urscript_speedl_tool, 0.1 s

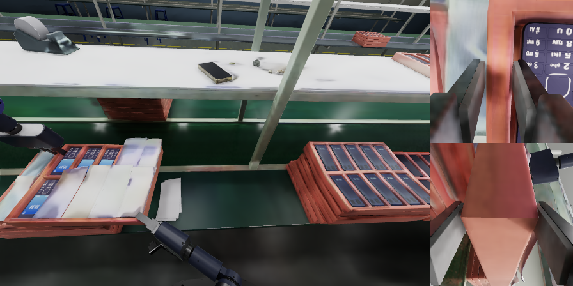R -199 552 160, -88 1 48, 0 -100 1, 45. L -590 526 398, -2 97 25, 100 1 3, 18. Camera 754, 4 74 67, 100 -5 0

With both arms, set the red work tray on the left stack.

speedl(in_tool([0.020, 0.003, 0.031, 0.00, 0.00, 0.00]), a=5) # right
rq_move(158) # right
speedl(in_tool([-0.005, -0.037, -0.005, 0.00, 0.00, 0.00]), a=5) # left
rq_move(239) # left
